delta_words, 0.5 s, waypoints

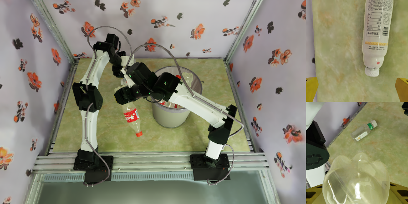R -125 606 396, -69 67 28, 63 37 69, 57. L -168 759 688, 30 90 32, 2 33 -94, 89. Camera 942, 0 86 51, 100 0 0

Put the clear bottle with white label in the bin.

R right 0 close 6 L right 22 down 70 near 8 tipnear 10 cw 3 tipright 2 open 1
